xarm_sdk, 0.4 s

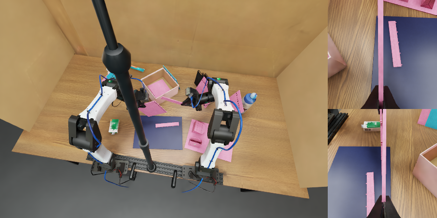R 331 -129 205, -7 86 -51, 100 7 -2, 2. L 309 87 192, 5 -64 -76, -100 -9 1, 5. Camera -126 -47 1003, 46 2 -89, 8 -100 1
right.set_servo_cartesian([330.8, -129.4, 205.3, -177.6, -59.2, 92.0])
right.set_gripper_position(22)
left.set_servo_cartesian([308.8, 87.4, 191.5, 179.1, -40.2, -84.4])
left.set_gripper_position(41)

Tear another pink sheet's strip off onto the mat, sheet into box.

right.set_servo_cartesian([334.3, -135.4, 209.9, -181.3, -57.5, 95.7])
right.set_gripper_position(0)
left.set_servo_cartesian([317.0, 90.9, 200.9, 182.1, -36.9, -86.8])
left.set_gripper_position(0)
